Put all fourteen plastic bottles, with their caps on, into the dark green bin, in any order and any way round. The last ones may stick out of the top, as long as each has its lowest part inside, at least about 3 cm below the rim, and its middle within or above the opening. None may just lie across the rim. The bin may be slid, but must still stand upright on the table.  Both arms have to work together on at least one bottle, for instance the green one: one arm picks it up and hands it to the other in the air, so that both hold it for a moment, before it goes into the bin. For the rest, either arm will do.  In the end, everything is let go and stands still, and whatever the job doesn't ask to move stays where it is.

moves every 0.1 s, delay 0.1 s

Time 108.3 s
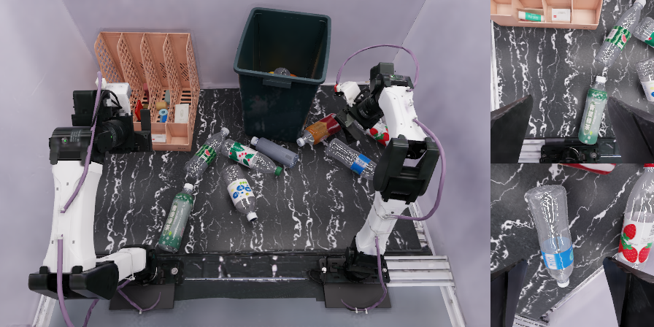C560 R591705404481595523570496571088 L426659366499572569600500502088

R492531487492494500500
R492519489494496500500
R493514489494497500500
R493514488493497501500
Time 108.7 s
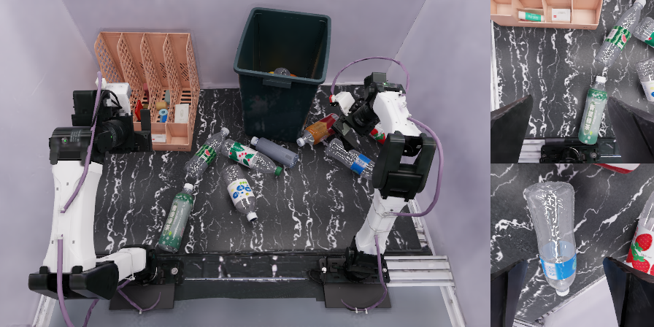C560 R591710404481596523568496573088 L426659366499572569600500502088

R493514486492497501500
R493514485492497501500
R494513485492498501500
R495511487493499501500
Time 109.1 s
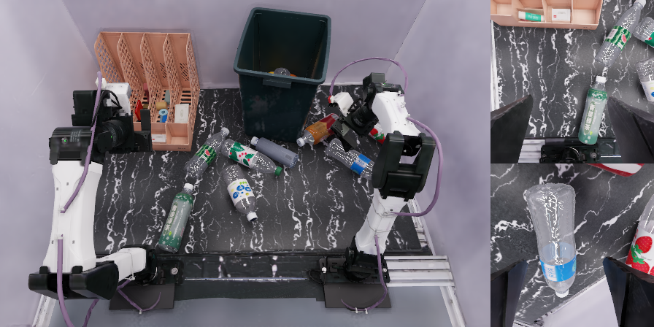C560 R590711404481596521567497574088 L426659366499572569600500502088

R498506491495500501500
R499501495
R500499498
hold
